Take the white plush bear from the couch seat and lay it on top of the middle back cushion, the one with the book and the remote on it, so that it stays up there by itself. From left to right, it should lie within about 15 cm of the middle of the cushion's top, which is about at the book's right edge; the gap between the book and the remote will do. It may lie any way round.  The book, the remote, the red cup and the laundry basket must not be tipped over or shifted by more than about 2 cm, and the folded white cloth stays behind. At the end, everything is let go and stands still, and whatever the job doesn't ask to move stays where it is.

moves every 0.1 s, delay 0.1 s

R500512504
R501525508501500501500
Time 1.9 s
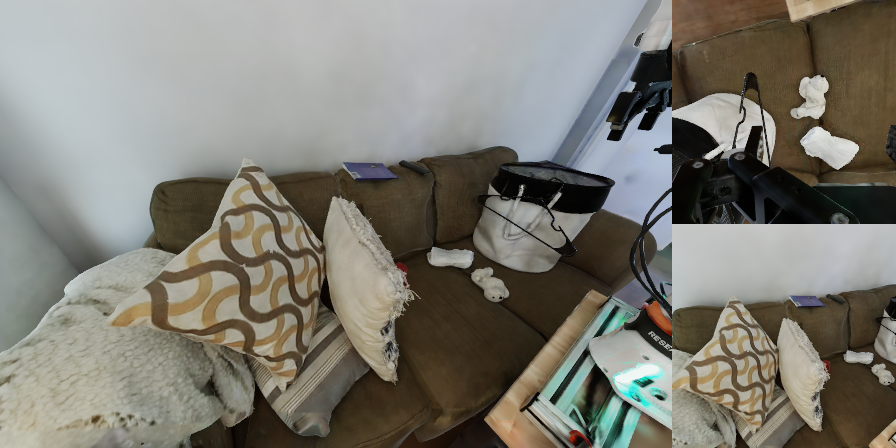C534 R673528387526597499407525472088e673467270

R501538512502500502500
R502548514503500502500
R503551515503501502500
R504551515503501502500
R505550515504501502500
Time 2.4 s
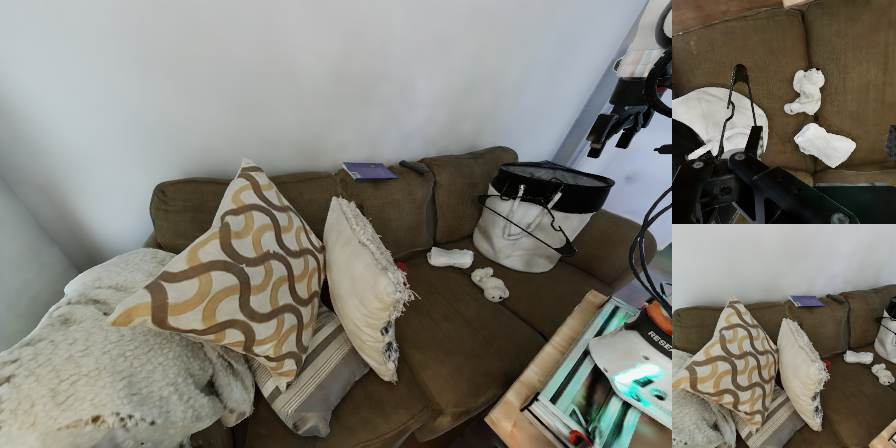C534 R672543392523597501407522471088e672465273

R506550515504501501500
R506537511503501500500
R506537510503501500500
R506538512503501501500
R507544514504501501500
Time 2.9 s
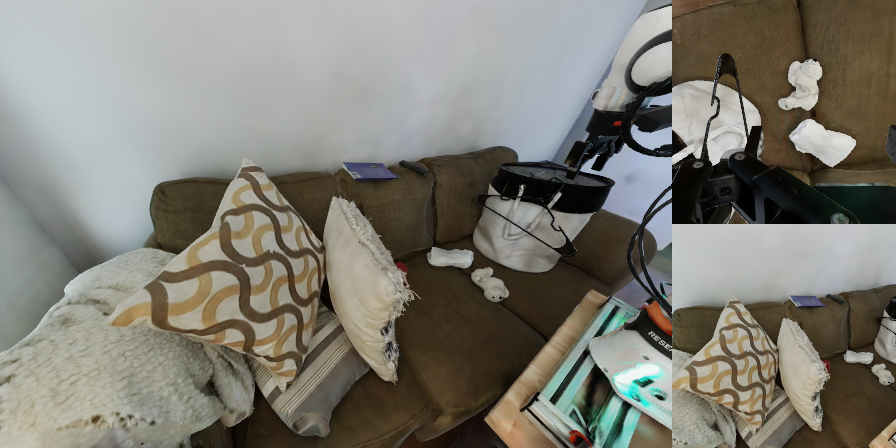C534 R672558397520598504406520471088e672463279

R507536511503501501500
R507538511503501500500
R507539513503501501500
R508544514504501501500
R508536511503502500500
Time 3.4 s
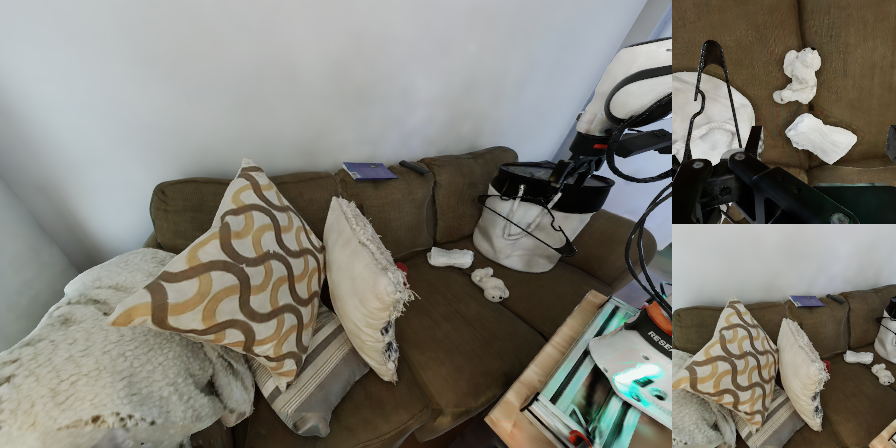C534 R672573402517598507406518471088e671461288

R508538511502502500500
R507540512503501500500
R508545514503501501500
R508537510
R508539510502501501500
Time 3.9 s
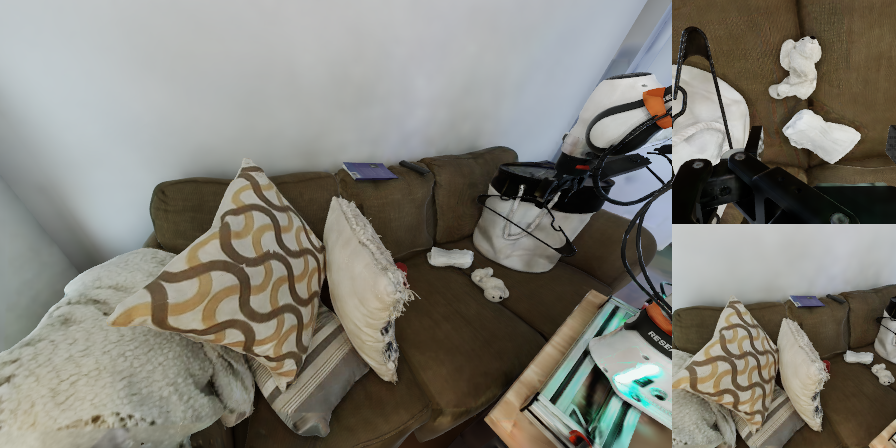C534 R673587406515598509406517472088e668459301

R508540511503501501500
R508545512504501501500
R508537508
R508539507
R508541508502501501500
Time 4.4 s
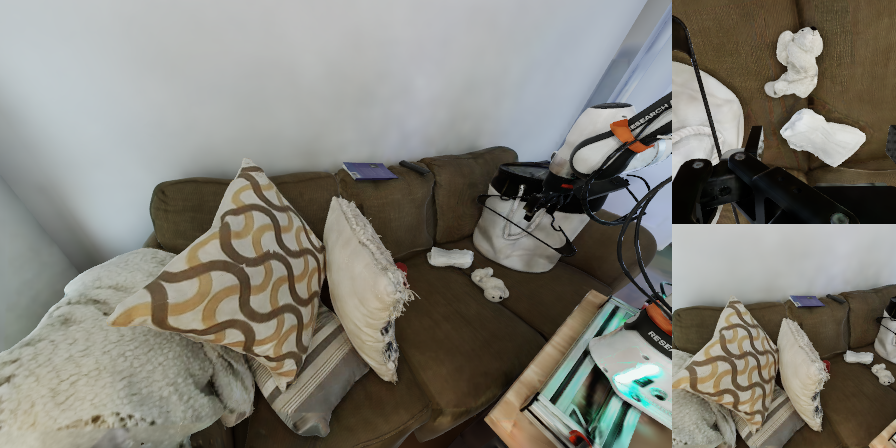C534 R674601409514598511405516472088e665460316

R508545510503501501500
R508537509
R508540509502501501500
R509541511502501502500
R509545513503500502500
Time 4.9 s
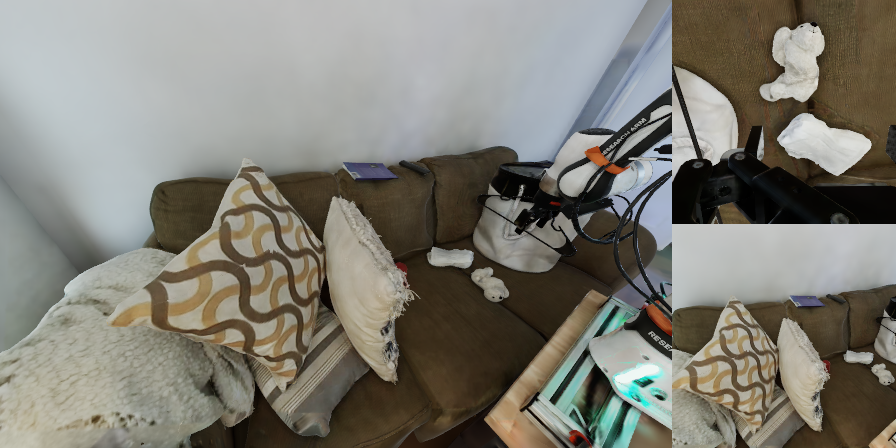C534 R675615411512598514405515474088e662464332

R509537511
R508540511502499501500
R508542511
R508546512503499502500
R507538510502499502500
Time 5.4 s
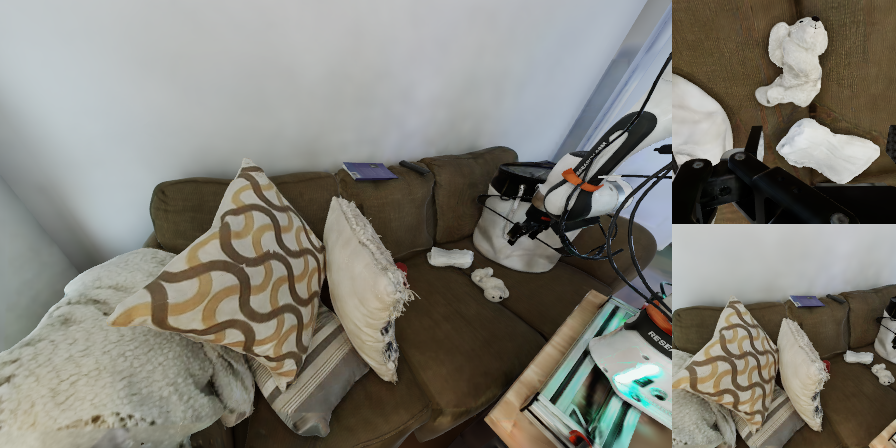C534 R676630413510598516404514474088e660472348

R508541510502499502500
R508543510503498502500
R508547511503498502500
R506538509502498501500
R506541509502499502500
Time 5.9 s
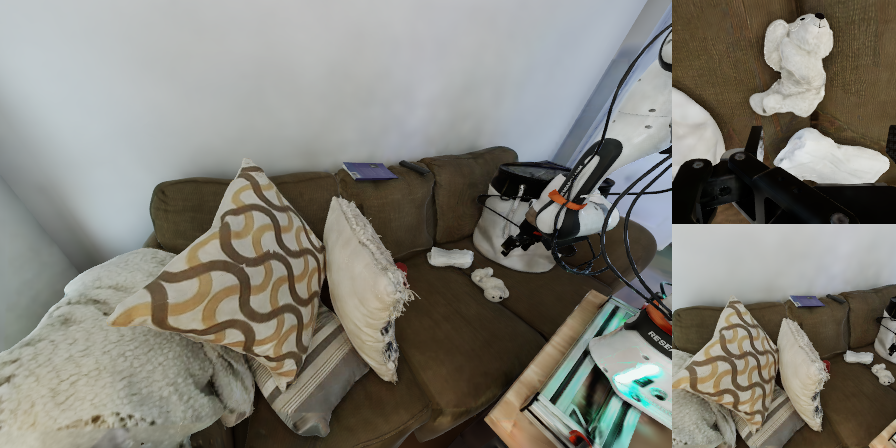C534 R678645414508598518404512474088e662484362

R506540510503499502500
R506539511503499502500
R506537509503499502500
R505527509503499501500
R504522508502499501500
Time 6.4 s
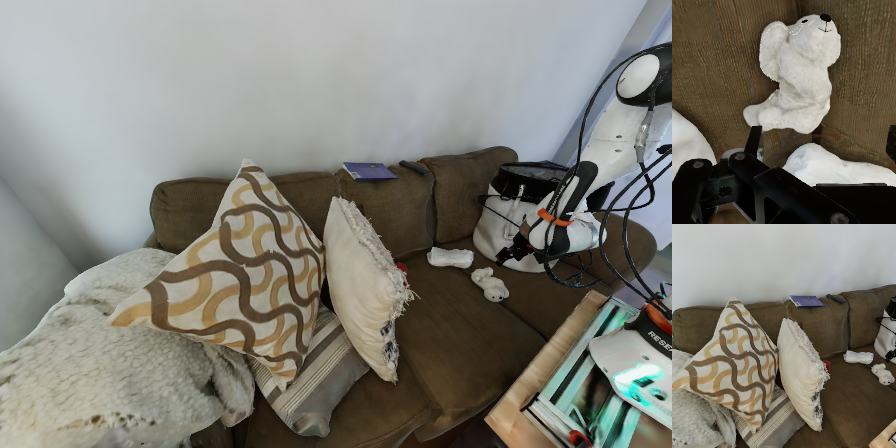C534 R679658415506598520404511474088e664496372

R503518508
R503515508502499501500
R503513507502499502500
R504512506
R504511505
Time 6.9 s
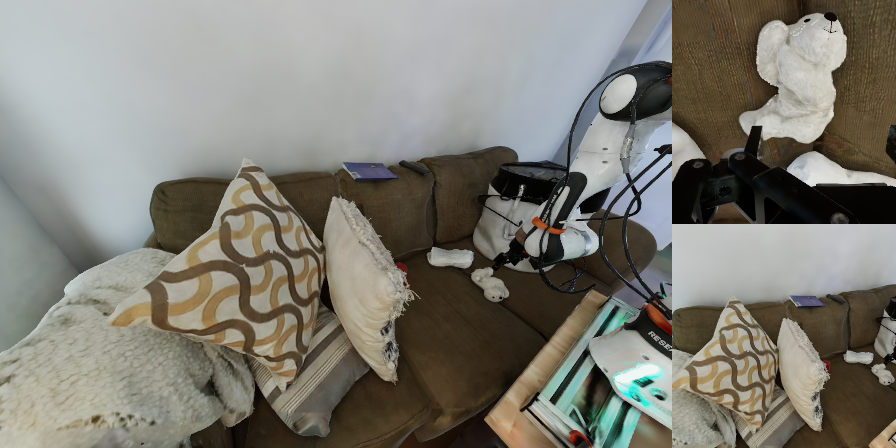C534 R680663416506598520404511474088e665502376

R504510505
R503510505502499501500
R502507505
R501504504
R501502504
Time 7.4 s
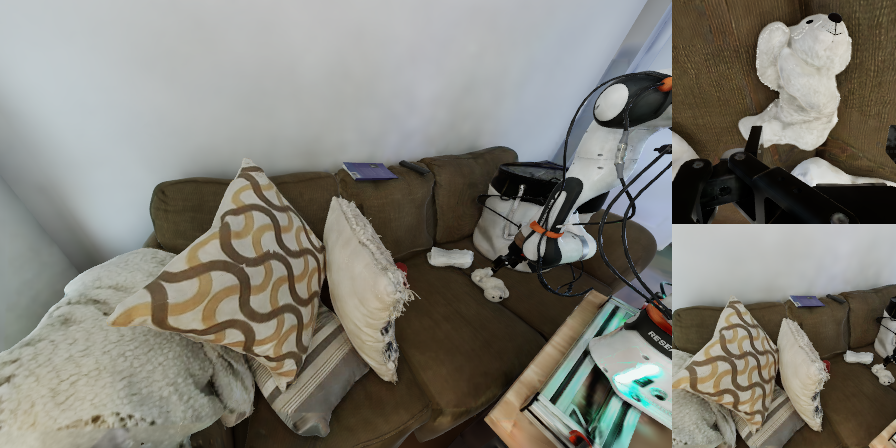C534 R680667416505598521404511474088e666506377

R501500504
R501499504
R501499503
R502499502
R502499501
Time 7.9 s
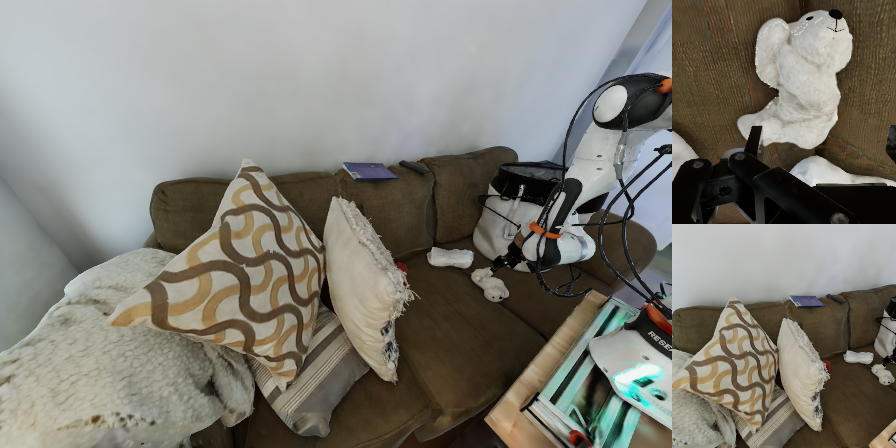C534 R680667417505598522404510473088e667506377

hold
hold
hold
hold
hold
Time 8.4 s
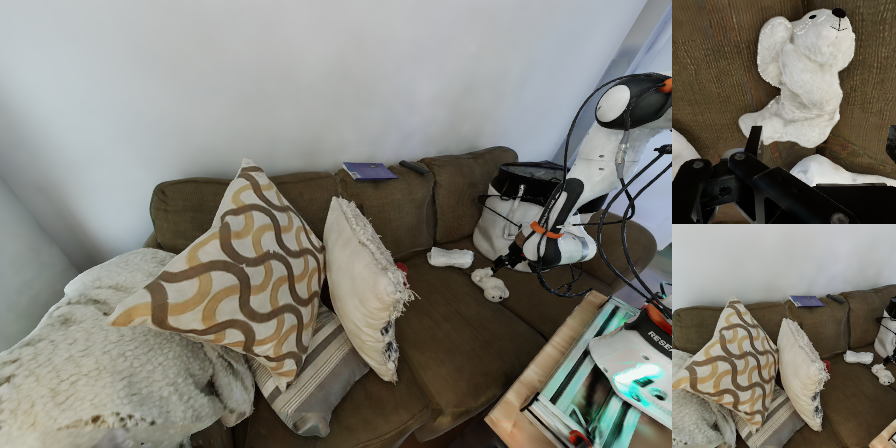C534 R681667418504597522404510473088e668508378

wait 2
R499511504
R498521508500499500500
R498535512
R498545514
R499548514
R500546513
R501534511
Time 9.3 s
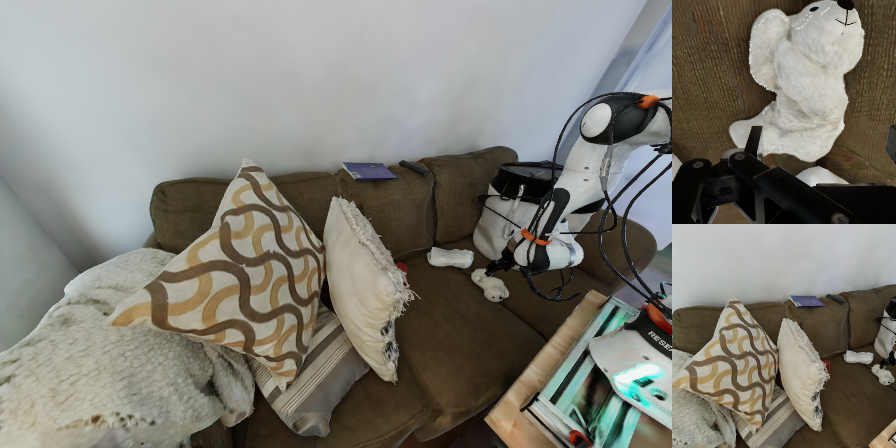C534 R680679421504598522404510472088e668517381

R501528510
R502523509
R501521508
R501518506
R501517505
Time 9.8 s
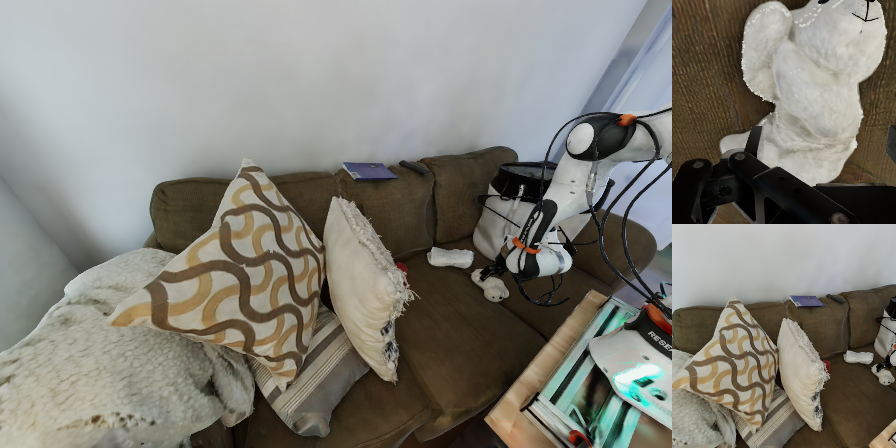C534 R680687423504597522405510472088e668526383

R501515504
R501514504
R501513504
R501513504
R501511503
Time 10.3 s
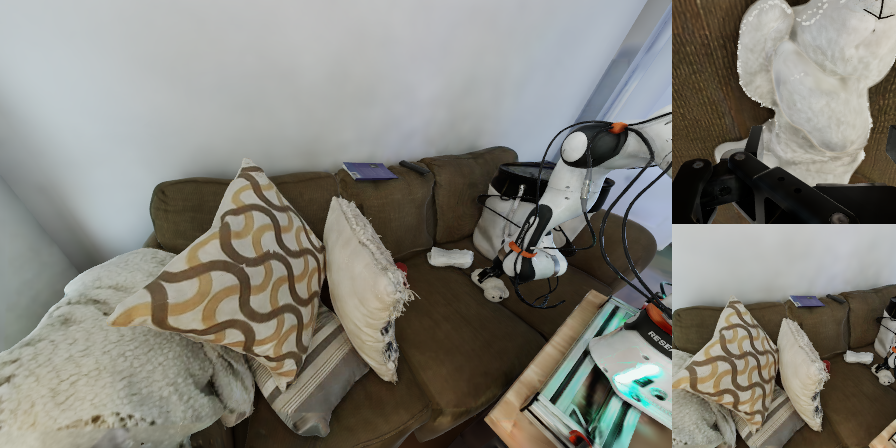C534 R680691425504597522405511472088e668530384

R501508502
R501506501
R500504500500500500460
R500503500500500500460
R500502500500500500460
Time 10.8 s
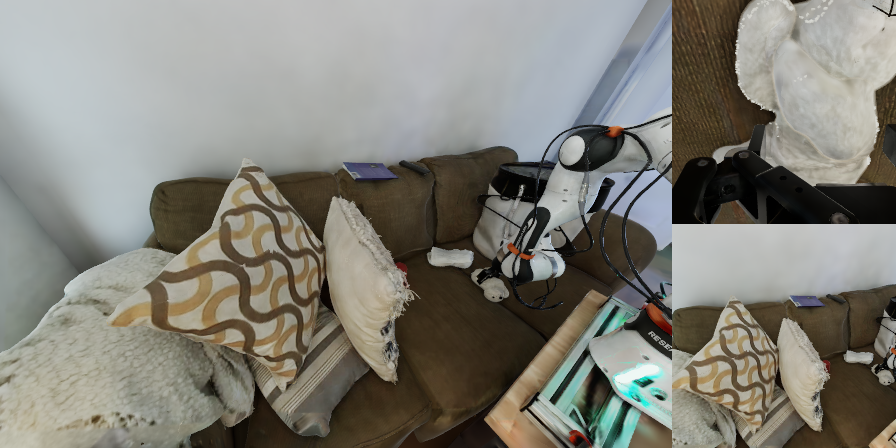C534 R680693425504597522405511472074e668532384

R500501500500500500460
R501501500500500500460
R501501499500500500460
R501501500500500500460
R501500500500500500460
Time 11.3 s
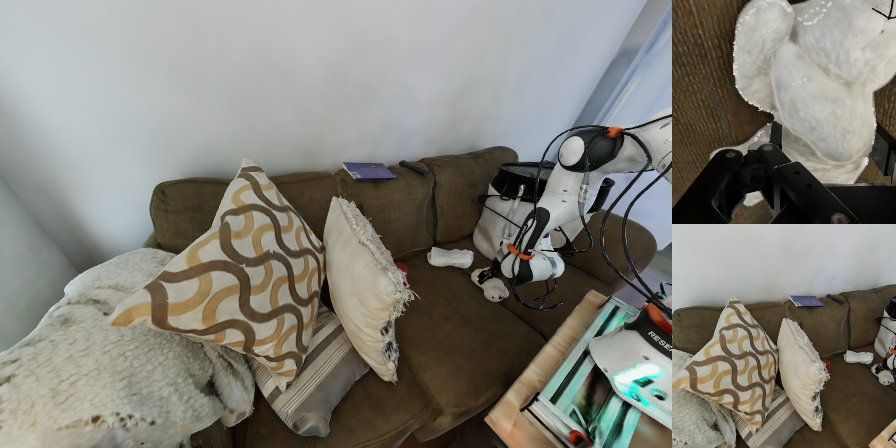C534 R680693425504597522405511472062e668532384

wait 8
R497487499
R494474499
R488452498
R482431497
R475415495
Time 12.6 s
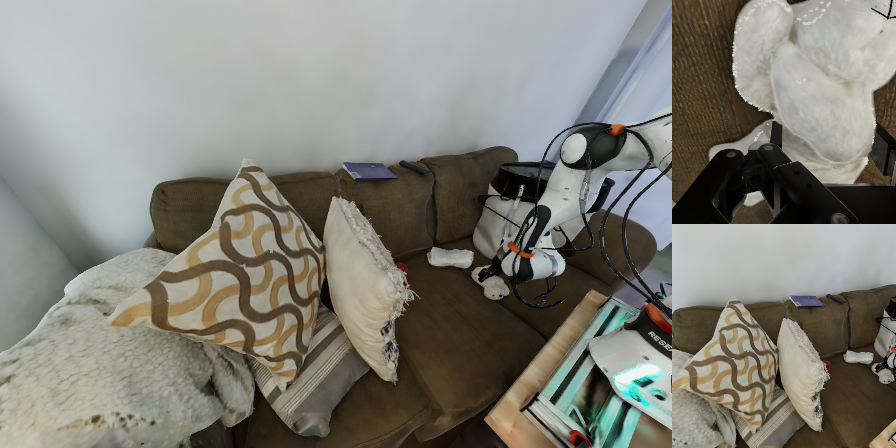C534 R680688427504597524405511472061e668527383

R476430491
R473428488497500500490
R470428491497500500490
R466423497499499500490
R460420505500497501490
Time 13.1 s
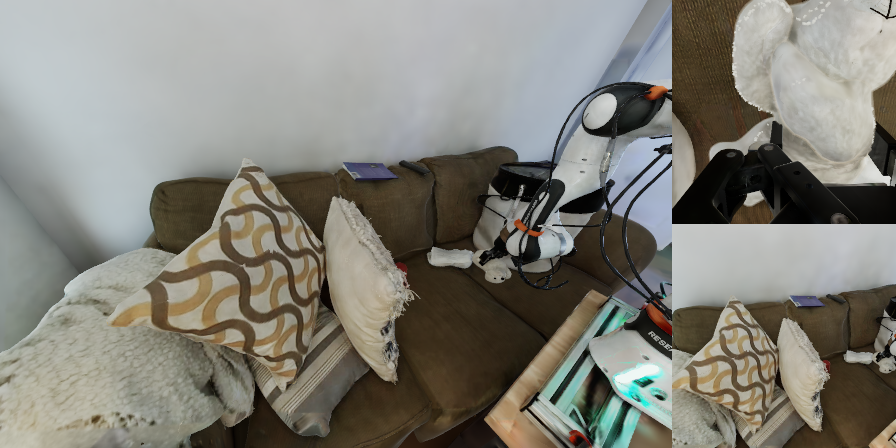C534 R672665432503596527405511470061e663507377

R456420511501496501490
R454423514501496501490
R453426516502496501490
R453429517502496501490
R453431517502496502490
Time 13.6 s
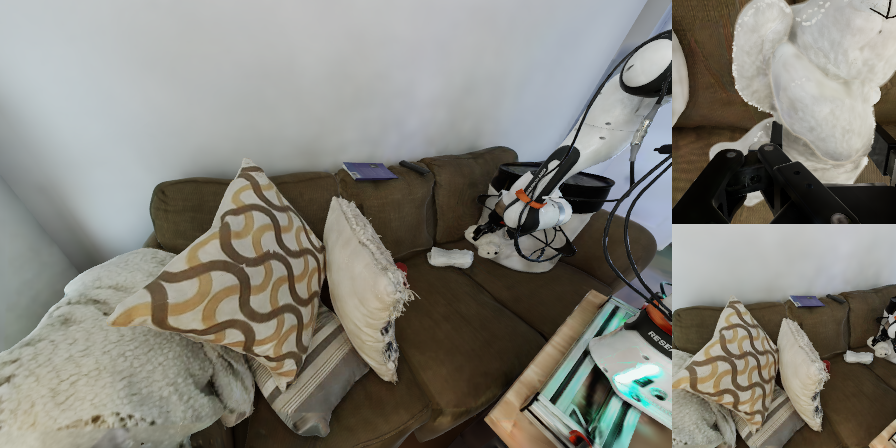C534 R658639444500594533407513465061e659489367

R453432518502495502490
R454432520503495502490
R455433523503495501490
R457434525503495501490
R457435526503495501490
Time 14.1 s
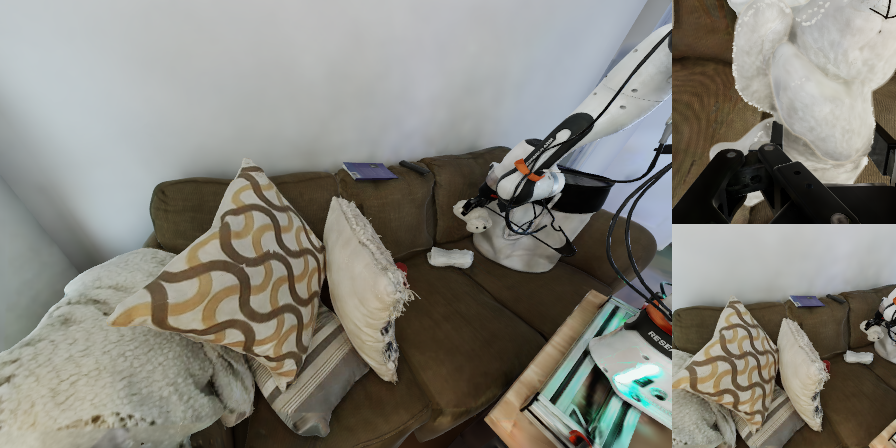C534 R643616455495592540410513459061e657478356

R457435527503495501490
R457436527503495501490
R456437527503495501490
R454441530503495501490
R452444532503494502490
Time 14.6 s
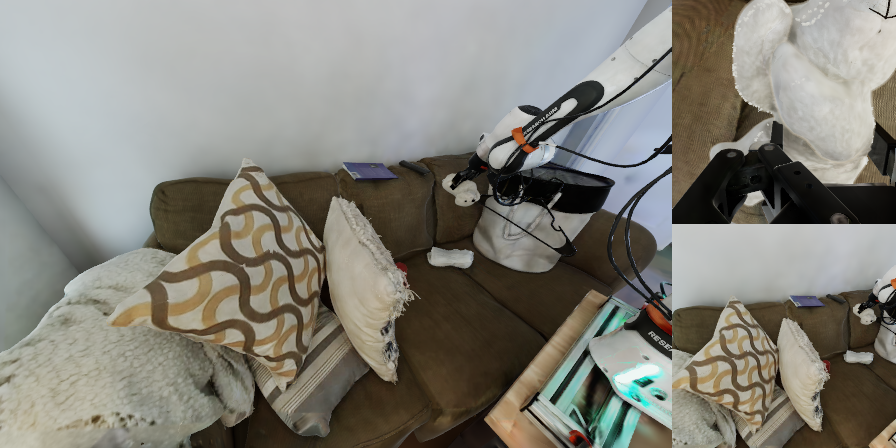C534 R628593469492588546412515455061e656474350

R453456531503495502490
R456467529502495501490
R458476528501495501490
R465487520500496501490
R462492523500495501490
